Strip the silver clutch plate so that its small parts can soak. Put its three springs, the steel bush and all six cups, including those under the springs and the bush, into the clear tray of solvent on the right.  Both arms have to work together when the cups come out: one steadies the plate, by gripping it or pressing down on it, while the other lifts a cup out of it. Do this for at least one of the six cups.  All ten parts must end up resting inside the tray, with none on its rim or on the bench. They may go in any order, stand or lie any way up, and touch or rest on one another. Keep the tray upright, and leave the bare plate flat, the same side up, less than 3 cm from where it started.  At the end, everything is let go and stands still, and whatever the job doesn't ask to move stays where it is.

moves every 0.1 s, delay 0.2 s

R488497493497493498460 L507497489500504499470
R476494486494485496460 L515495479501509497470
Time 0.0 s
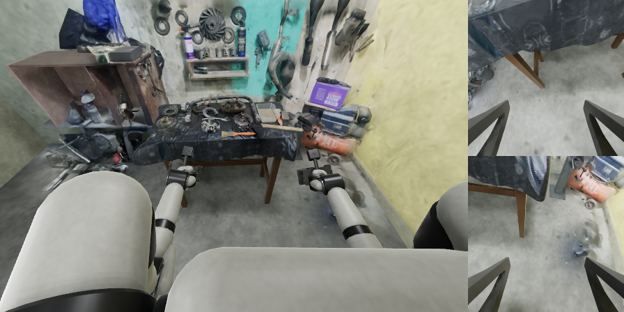C545 R589657382513566574597478502089e578604265 L447656386486566574597523498089e456603268

R469492482493481494460 L520497470500511495483
R473497478492482493475 L519502467498511496500
R474498478492482494491 L519501467498511496500
R473496480492482494500 L520497470500511496500
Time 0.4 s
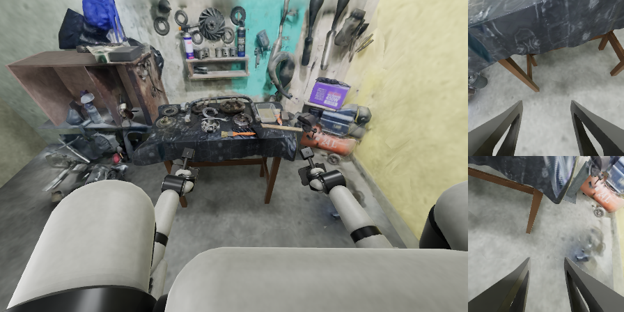C545 R581653380504569573595474519039e583602263 L451652381495563577597521490058e453604261

R474494481492482493500 L519498469500511496500
R473490483493482493500 L518499469499511496500
R475488485494482493500 L516496471500511496500
R475490484494482494500 L516493472501511496500
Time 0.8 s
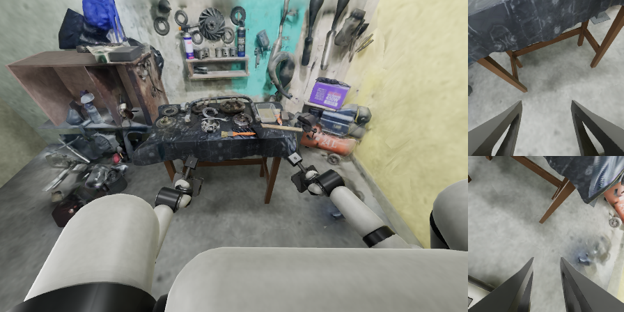C545 R567653370490578562582472549030e593597261 L460651366512564576595515472059e446604247

R475491483493482494500 L517495471500511496500
R475490484493482493500 L517496470500511496500
R474489485494482493500 L517495471500511496500
R475488486495482494500 L517495471500511496500
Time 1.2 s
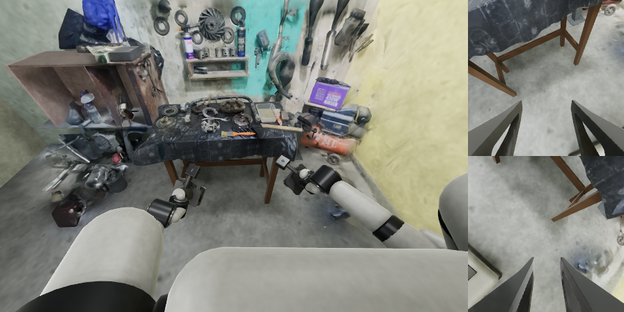C545 R556650363481585550564472571030e600589265 L466649355526563573590511458059e441601237

R475488486494482494500 L517495471500511496500
R475488486494482493500 L517494470501511496500
R475488487495483493500 L518494470501511496500
R475489487494483494500 L518495470500511496500e487485482
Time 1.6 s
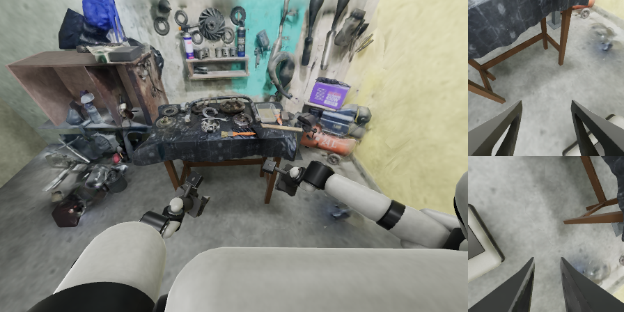C545 R544646356476590535541476588030e603580273 L473646345540560569583507445059e437597228

R474490486494483494500 L518495470500511496500e486483485
R471488487495482495500 L517494471500511497500
R469487487495481495500 L519495470500511496500
R470488487494481495500 L519495470500511496500
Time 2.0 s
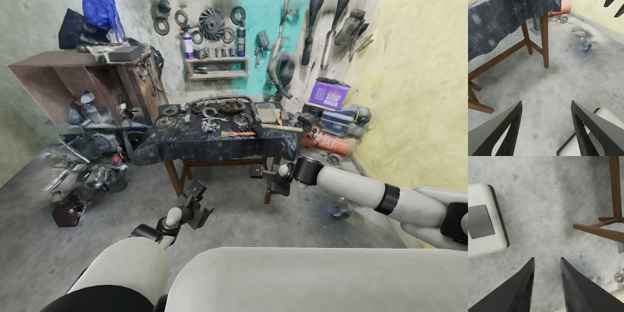C545 R534643348478595520516483597030e602571281 L479643333553557563575504434059e432592221

R480491494497489497500 L511497481500507497500e492488493
R481492495498490497500 L509497483500506497500e491488495
R482495491497489496500 L509496484500506498500
R478494489496488497500 L510497482500506498500
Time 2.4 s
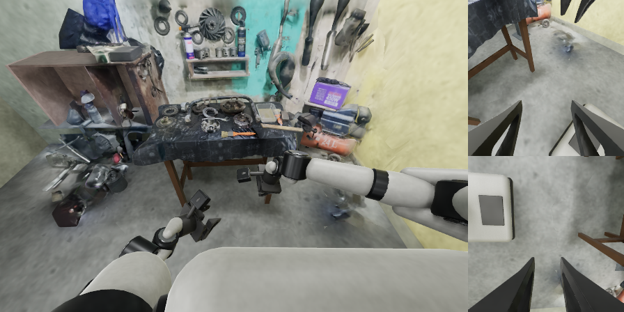C545 R525640344479597509497490599030e599565288 L485641324563554556566501425059e430588216

R485494497499492499500 L508497488500504498500
R489496497499494499500 L505498491500503499500e484485508
R490499493498494498500 L505496492501503499500e500493497
R487498493498493498500 L505497491500504500500
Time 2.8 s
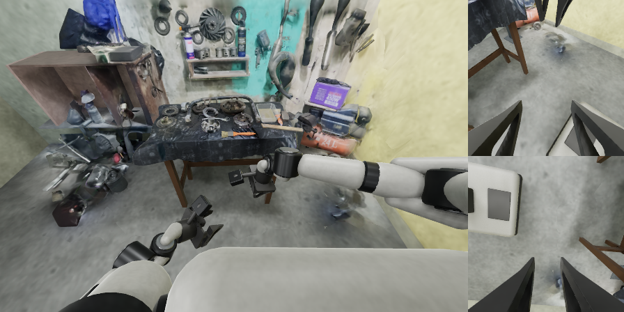C545 R520638341483598502484495599030e595562292 L488640318568552552561500420059e427583215

R488495495499494499500 L504495493500502499500
R490493497499495499500 L504496493500502498500
R491494496499495499500 L504497493500503499500
R491495495499494499500 L504497492499503499500e493485506
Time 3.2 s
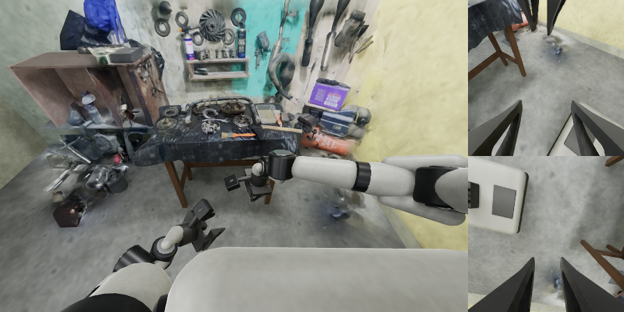C545 R517641337485599498477498597030e592563292 L489642314570551550558501418059e426583213

R491495496499495499500 L503497493e486482513
R494496497 L501499496
R495497499 L501499498
R497499499
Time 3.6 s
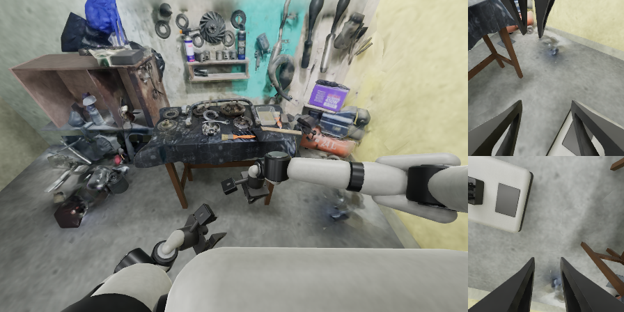C544 R513642336486599496472500596030e588563294 L489644312572550547555500416059e421580216

R497500498 L499499501
R497500498 L499499501
R497499498
R498499499
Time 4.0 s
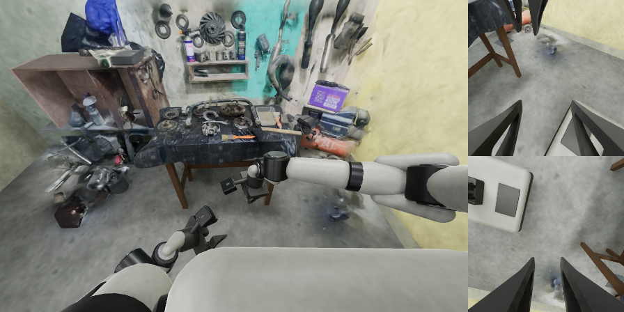C544 R512642337487599496471500596030e588563294 L489644311573551546554500416059e420579217

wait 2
B505502501
B509503501
B514505501
B517506500
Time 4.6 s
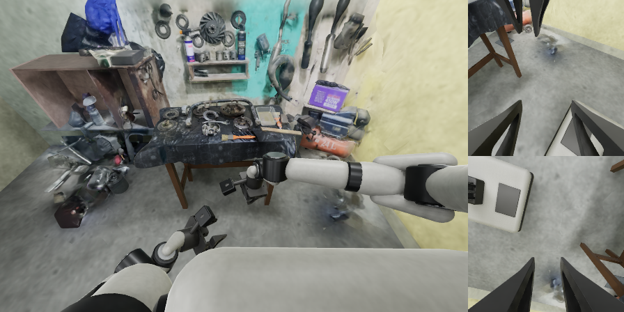C544 R512643336487599496470500596030e587563295 L489644312572551547554500416059e420579217

B518507500
B518507500
B518507500
B518506500
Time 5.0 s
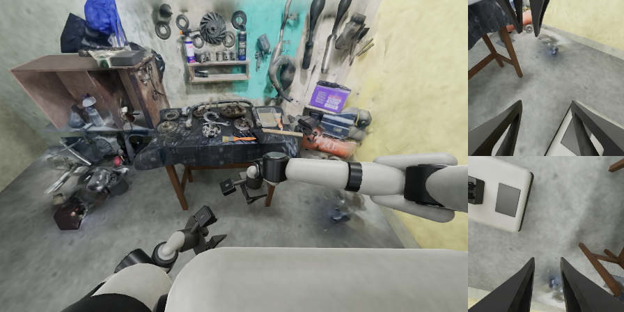C544 R511640340487599496470500595030e586560298 L488642315572551547555499417059e420577220

B518506500
B518506500
B518507500
B518507500
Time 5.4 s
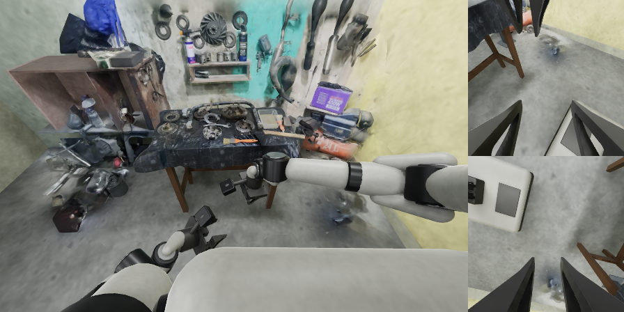C544 R515643343487599496470500595030e591563302 L493644318572551547555499416059e425579223

B518507500
B518507500
B518507500
B518507500
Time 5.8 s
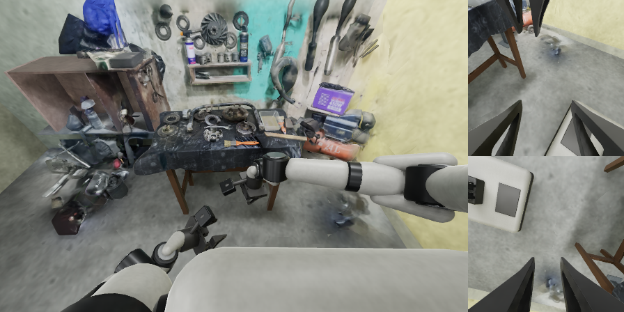C545 R511644335487599495470500595030e587564294 L489646311572551547555499417059e421581215

B518506500
B518506500
B518506500
B518507500
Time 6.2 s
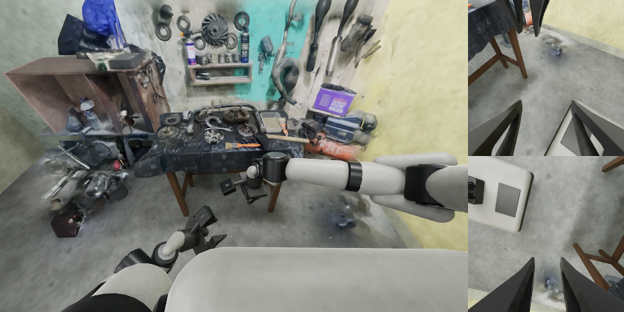C545 R511643337487599496471500596030e587563295 L488645313573551546554499416059e419580219

B518507500
B518507500
B518507500
B518507500
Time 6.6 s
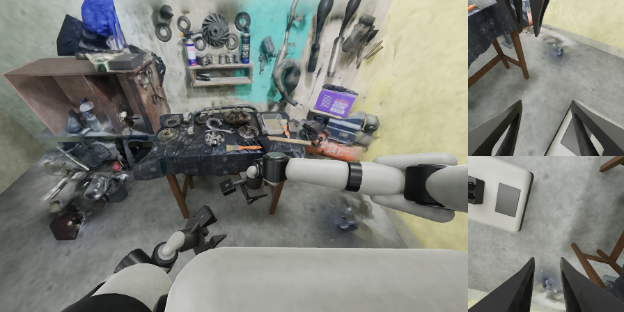C545 R512644336487599496471500596030e588564294 L489645311573551546554499416059e421580217

B518507500
B518507500
B518506500
B518506500
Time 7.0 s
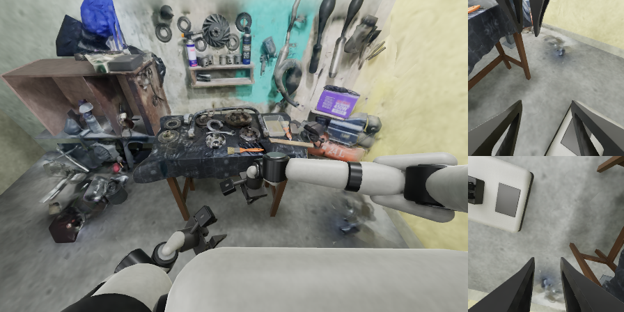C545 R515645336487599495469500595030e591565295 L492647311572551547555499417059e425582216

B518506500
B518507500
B518507500
B518507500
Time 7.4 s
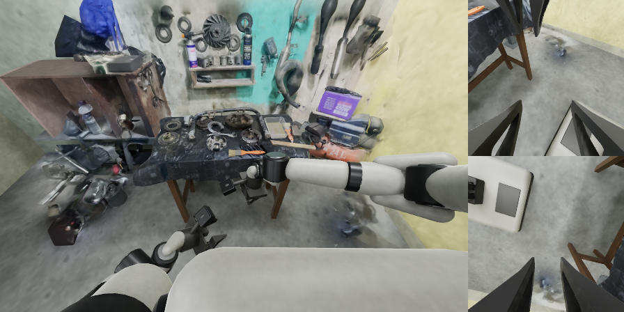C544 R514642335487599496470500596030e589563293 L491644311572551547554499416059e423579216

B518507500
B518507500
B518507500
B518506500
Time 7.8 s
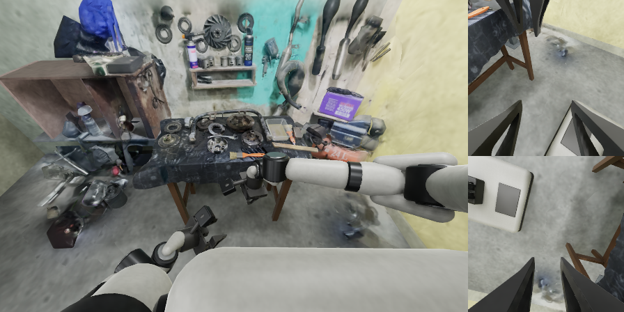C545 R510642333487599495469500595030e586562292 L488644309572551547555499417059e420579213

B518506500
B518506500
B518507500
B518507500
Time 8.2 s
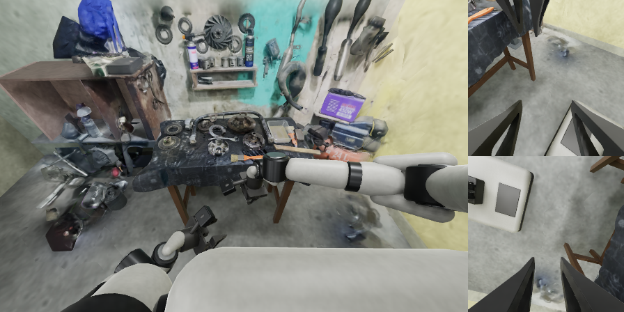C544 R512642338487599496471500596030e587563296 L489644313573551546554499416059e420579219

B518507500
B518507500
B518507500
B518507500
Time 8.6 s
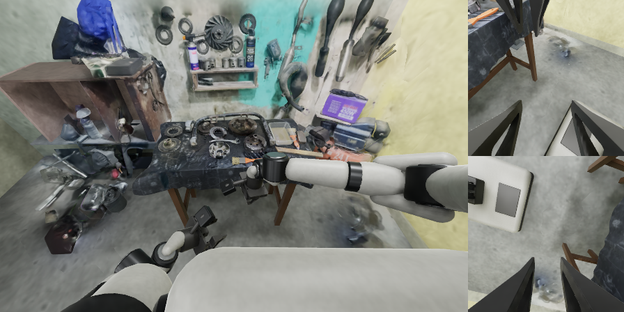C545 R510643337487599496471500596030e585563294 L487645312573551546554499416059e417580218

B518506500
B518506500
B518506500
B518507500
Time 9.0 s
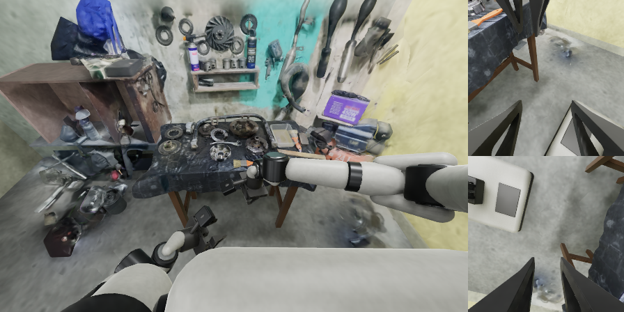C545 R513642336487599496470500595030e589562294 L491644311572551547555499416059e422579216

B518507500
B518507500
B518507500
B518507500
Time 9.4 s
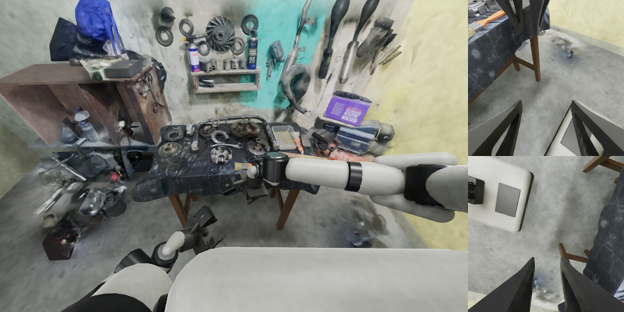C544 R513642338487599496472500596030e588562295 L490644313573551546553499415059e420579220

B518507500
B518506500
B518506500
B518506500
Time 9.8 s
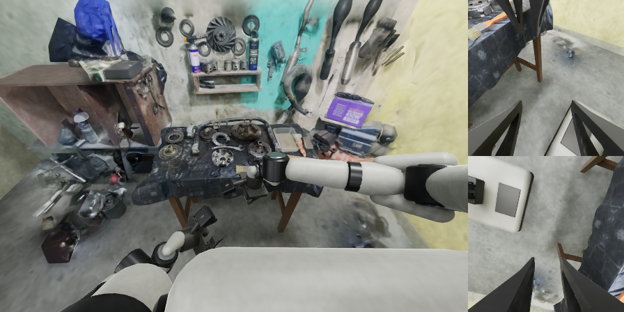C545 R511646331487599496471500596030e587566289 L489648306573551547554499416059e420583212

B518507500
B518507500
B518507500
B518507500
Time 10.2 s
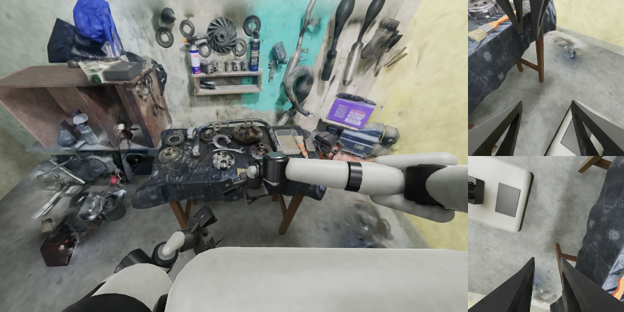C545 R511643338487599496470500595030e587563297 L489645313572551547555499416059e421580218

B518507500
B518507500
B518506500
B518506500
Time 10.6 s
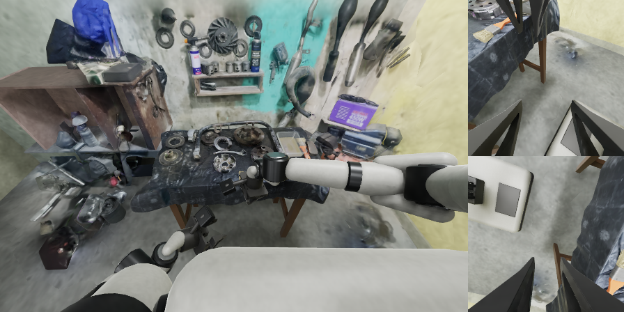C544 R512640337487599496470500595030e588561296 L489642312572551547555499416059e421577217

B518506500
B518507500
B518507500
B518507500
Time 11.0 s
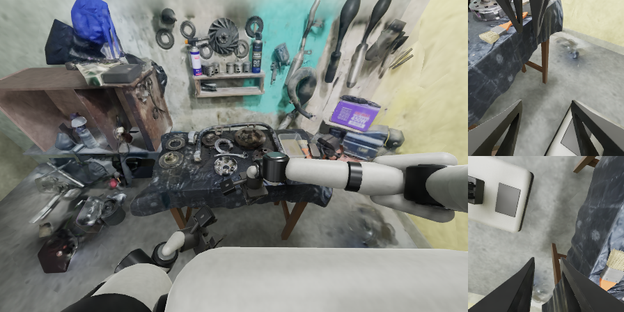C545 R508641337487599495469500595030e584561296 L485643312572551547555499417059e418578217

B518507500
B518507500
B518507500
B518507500
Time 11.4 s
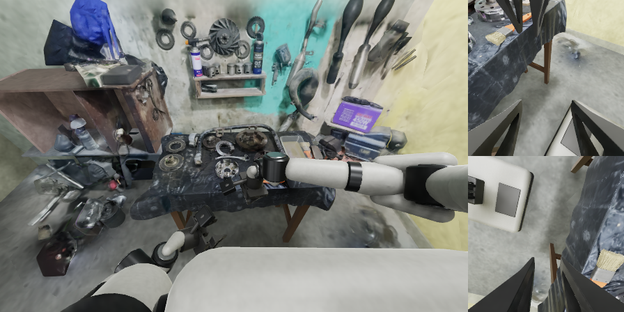C545 R513644337487599496470500595030e589564295 L491645312572551547555499416059e423580217

B518506500
B518506500
B518506500
B518507500
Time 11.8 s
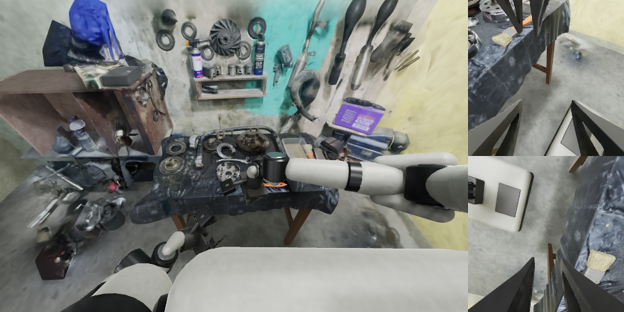C545 R512643337487599496470500595030e587563295 L489645312572551547554499416059e421580218

B518507500
B518507500
B518507500
B518507500
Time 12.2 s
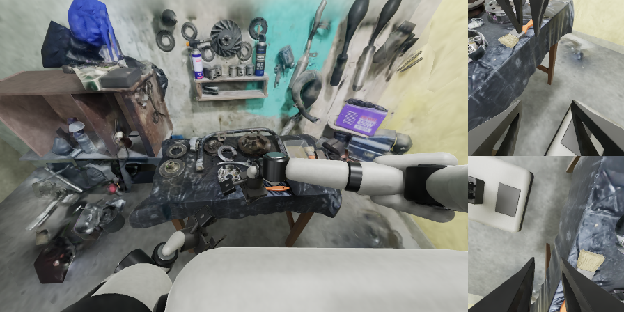C545 R514643335487599496470500595030e590563293 L492645310572551547555499416059e423580216

B518507500
B518506500
B518506500
B518506500
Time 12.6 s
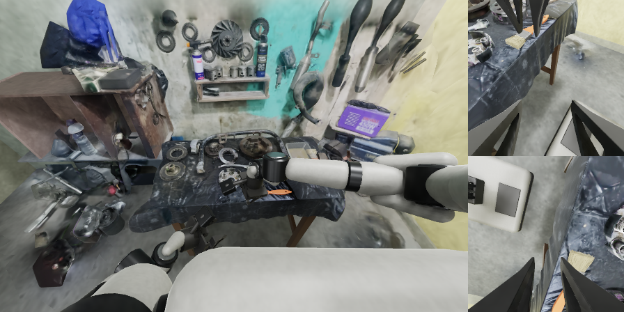C544 R517643336487599495470500595030e593563295 L494645311572551547555499417059e426580216

B518507500
B518507500
B518507500
B518507500
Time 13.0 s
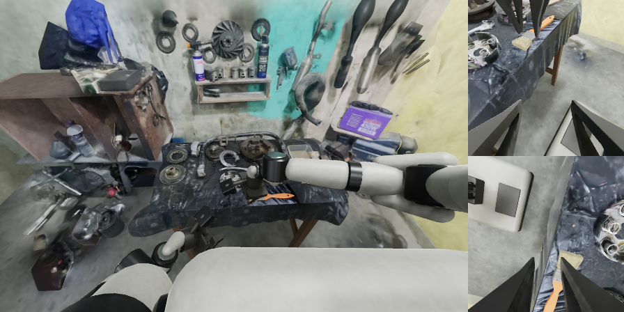C545 R515640337487599496470500595030e591560296 L493641313572551547555499416059e425576218

B518507500
B518507500
B518506500
B518506500
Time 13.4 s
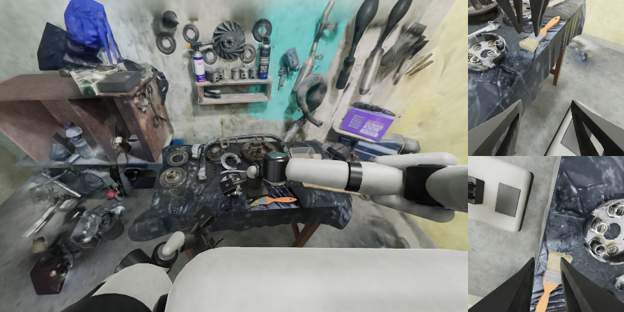C544 R508638336487599496470500595030e584559294 L486640311572551547555499417059e418575216

B518506500
B518507500
B518507500
B518507500
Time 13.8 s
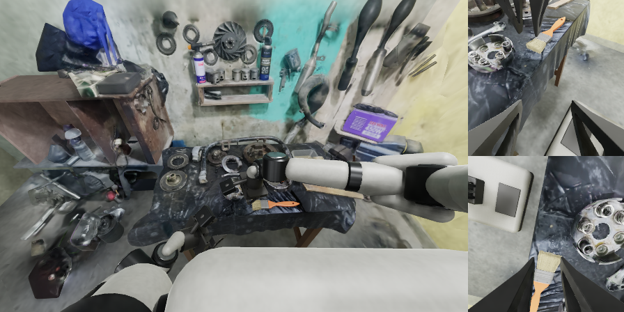C545 R511643339487599496470500596030e587563297 L489645314572551547554499416059e420580220

B519507500
B519507500
B518507500
B518507500
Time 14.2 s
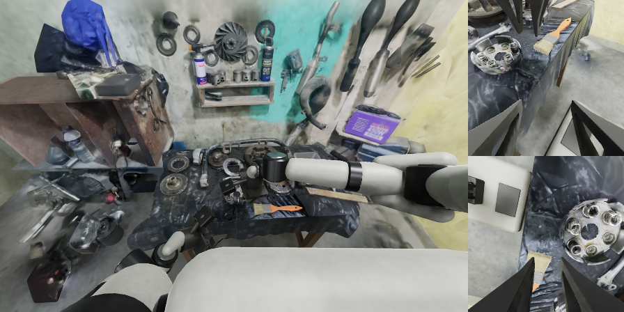C544 R510642337487599495469500595030e586563296 L488644313572551547555499417059e420579217

B518506500
B518506500
B518506500
B518507500
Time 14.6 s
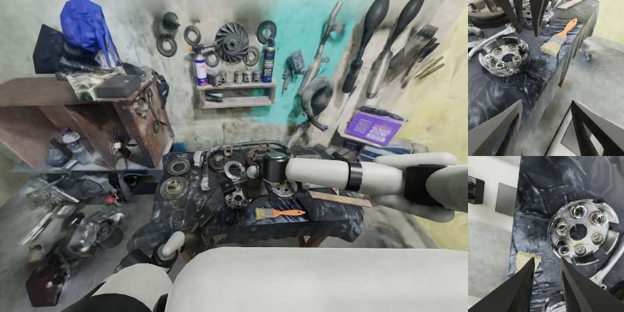C545 R513643340487599496471500596030e589564298 L491645316573551546554499416059e422580221

B518507500
B518507500
B518507500
B518507500
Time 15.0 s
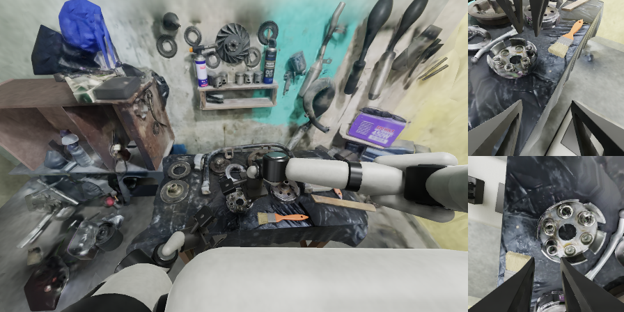C544 R512640338487599495469500595030e588561297 L490642313572551547555499417059e422577218

B518507500
B518506500
B518506500
B513505500
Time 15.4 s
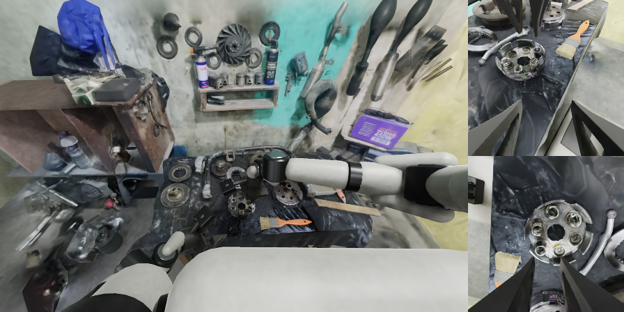C545 R512641337487599496470500595030e588562295 L490643312572551547555499416059e421578218

B509504500
hold
hold
hold
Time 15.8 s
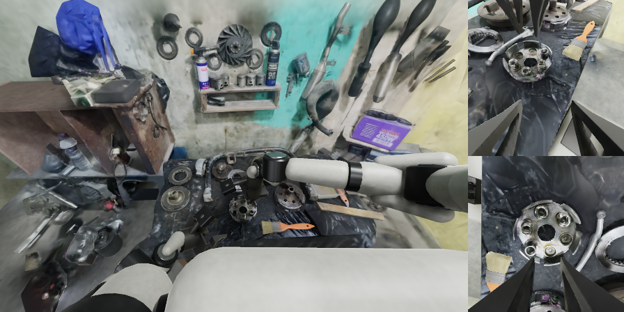C545 R511642334487599496470500595030e587562292 L489644310572551547555499416059e420579215

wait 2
R499499501500492502500 L502503508
R499499502499484503500 L504508515
R502499503499481502500 L504508523502499501500
R506499507499483502500 L503506526503498501500e498506528
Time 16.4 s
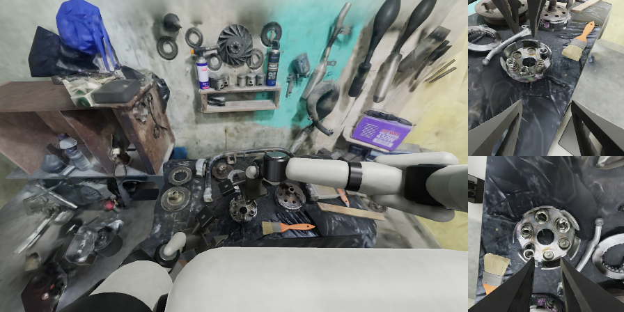C545 R509642333484599494462500592030e587562293 L490646310573551546555497416059e420580217

R503498507498483503500 L505506524e499506526
R503498507498482503500 L504506523502499501500
R502499506498482502500 L505505521
R501499505499482501500 L509505516
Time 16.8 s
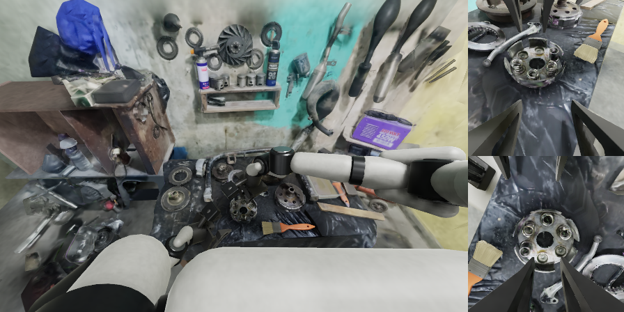C545 R509642334482597486438500579030e587560293 L492650318572550548557498418059e421583225

R497497505500481501500 L508506513
R497496506500480501500 L509505511
R497497507501481500500 L509504509
R497498507501481500500 L509504507e504504510
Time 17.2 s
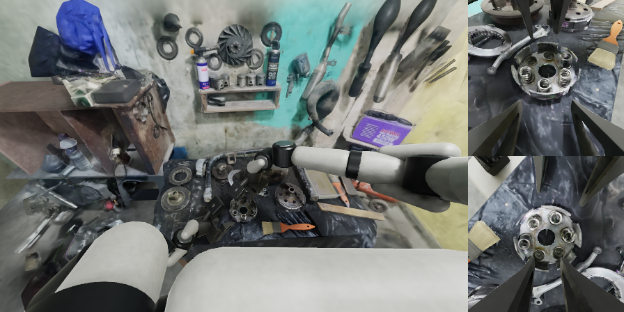C545 R510643335485597480422500562030e586559295 L494652323571549550558500418059e425588228

R496498505500481500500 L507503506e502502509
R496499506501481500500 L505502506
R496500506501481500500 L502500504
R496502505500480500500
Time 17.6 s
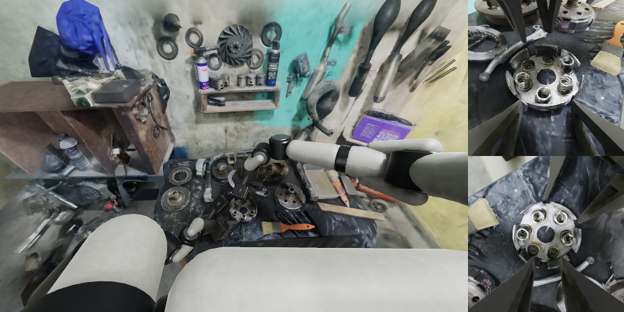C545 R509643337491597477406500535030e579559298 L498654326572549549557499418059e427591231

R496503505502482500500
R496504504504483500500
R496504503510487500500
R497504503516492501500
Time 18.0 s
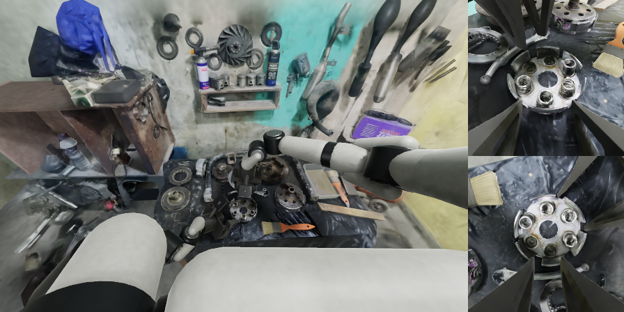C545 R509644339498597476401501512030e572560301 L499654326572549549557499418059e428591231

R499506499515496501500
R506509501511500500500
R506507502507502500500
R504507498
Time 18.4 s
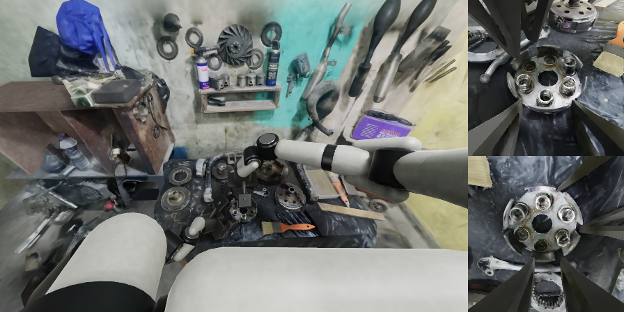C545 R506646341500600496400500497030e574560300 L498655326572549549557499418059e428591231

R501508497
R501509498
R501508498
R500505498
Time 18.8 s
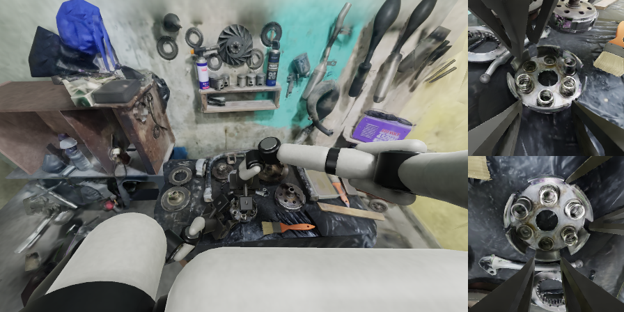C545 R508648341500600501400500497030e576561299 L498655326572550549557499418059e428591231

R498502498
R498501498
R499501498
R499501498
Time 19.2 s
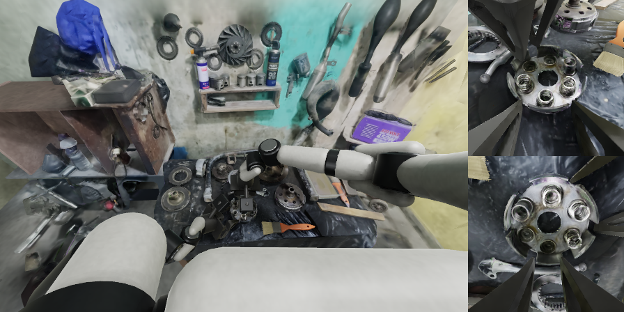C545 R508649341500600501400500498030e576561299 L498655326572550549557499418059e428591231

hold
hold
hold
hold
hold
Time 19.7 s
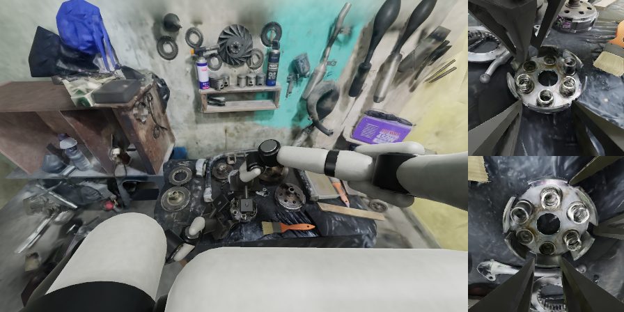C545 R508650341500600501400500498030e576562299 L498655326572550549557499418059e428591231

L500499500499499500481
L500499500500499501481
L501498500500500500490
L501498500500500500495
L501498500500500500495
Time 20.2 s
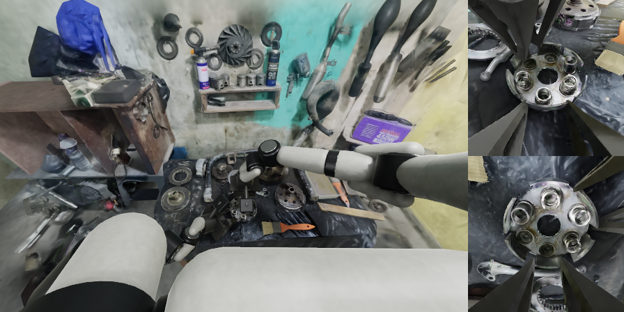C545 R508650341500600501400500498030e576562298 L498655326571551550558500418046e428591231

L500498500500500500495
L501498500500500500505
hold
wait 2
R501502500500501500500
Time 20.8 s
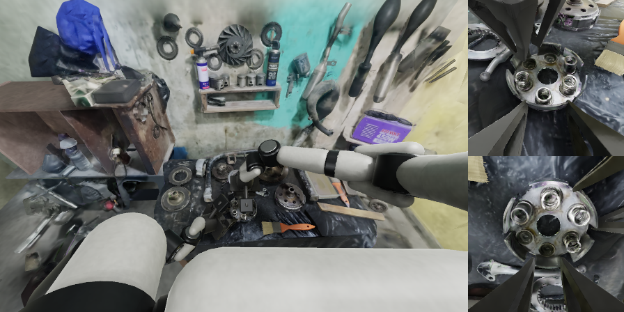C545 R508650341500600501400500498030e576562298 L498655326571551549558500418046e428591231

R501505499500502500500
R501505498
R501506499
R501506501
R501505501
